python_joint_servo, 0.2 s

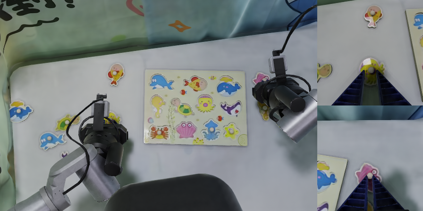R joints -16 -61 34 -92 -34 37 -51, 428 -378 16, 61 1 -79, 1 -100 0, 11. L joints -24 33 -54 -108 -1 69 30, 377 92 19, 61 -11 -79, -17 -99 0, 26. Camera 123 -13 1134, 24 -4 -97, -15 -99 0
right.servo_j([-0.284, -1.057, 0.599, -1.613, -0.585, 0.640, -0.890])
right.gripper.move(0.011)
left.servo_j([-0.422, 0.581, -0.950, -1.893, -0.018, 1.196, 0.520])
left.gripper.move(0.026)

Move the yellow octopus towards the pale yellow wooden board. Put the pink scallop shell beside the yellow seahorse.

right.servo_j([-0.275, -1.052, 0.596, -1.611, -0.568, 0.629, -0.885])
right.gripper.move(0.026)
left.servo_j([-0.423, 0.581, -0.949, -1.893, -0.017, 1.196, 0.520])
